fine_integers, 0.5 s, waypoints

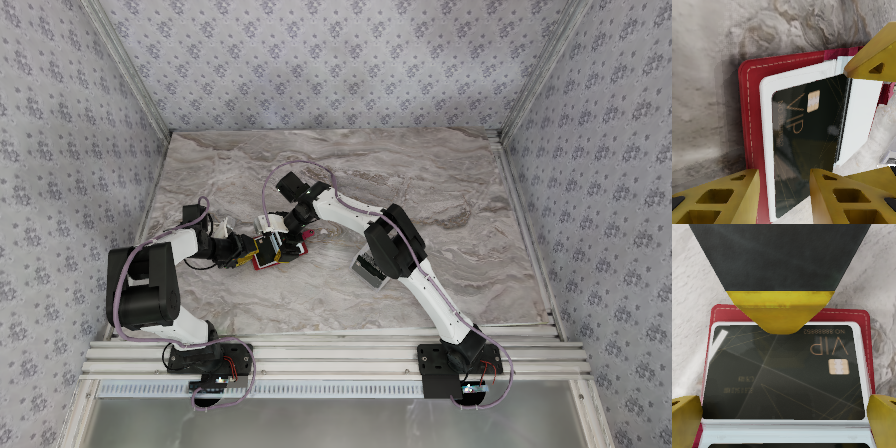R 299 174 29, -28 64 -72, 92 40 -1, 85. L 273 229 30, 26 -63 -74, 30 -67 68, 24. Camera -167 -1 955, 50 0 -87, 0 -100 0
29949,17443,2918,-13433,-20361,-5388,8454,27349,22943,3006,23539,4878,1701,2351

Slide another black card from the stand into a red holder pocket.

30085,17120,2865,-12698,-19230,-6182,8172,27145,24343,5006,23456,4799,1879,4996
